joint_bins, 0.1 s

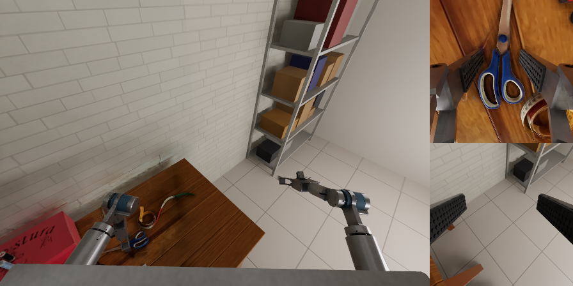R joints 111 -76 -87 -78 19 52 -9, 628 -382 196, 74 3 -67, 3 -100 -1, 93. L joints -92 -98 98 -86 13 93 -124, 352 419 19, -7 12 -99, 90 44 -1, 53. Torso joints 221. Base. Camera 49 3 941, 75 0 -66, 1 -100 1

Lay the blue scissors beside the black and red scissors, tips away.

128 128 128 128 128 128 128 253 129 133 134 128 122 128 122 96 128 128 128 128
